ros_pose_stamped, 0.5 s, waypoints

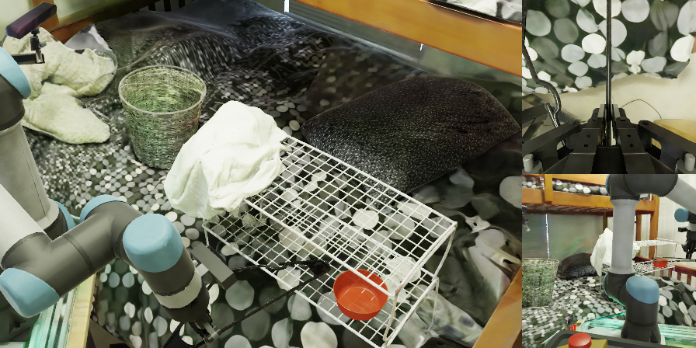R 510 -197 334, 20 8 -98, 64 -76 7, 7. Camera 614 -713 1168, -1 75 -66, 100 1 0
pose: {position: {x: 0.5104, y: -0.1966, z: 0.3341}, orientation: {x: -0.932, y: -0.345, z: -0.109, w: 0.005}}
gripper: {position: 0.0068}

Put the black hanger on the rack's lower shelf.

pose: {position: {x: 0.5166, y: -0.1799, z: 0.3142}, orientation: {x: -0.921, y: -0.376, z: -0.107, w: 0.009}}
gripper: {position: 0.0000}
